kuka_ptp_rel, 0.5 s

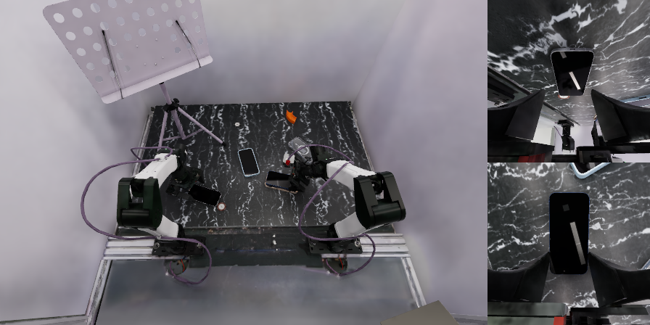R joints 11 86 40 -20 -40 -55, 265 -163 45, 17 69 -70, 97 -26 -2, 71. L joints -3 87 51 -56 4 -73, 220 249 55, -4 -6 -100, 94 -34 -1, 84. Camera -180 25 960, 51 2 -86, 0 -100 -2

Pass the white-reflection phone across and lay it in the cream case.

R: PTP_REL {A1 -0.06, A2 0.60, A3 -0.36, A4 0.92, A5 -0.02, A6 -0.09}
R: GRIP(54.9)
L: GRIP(84.8)
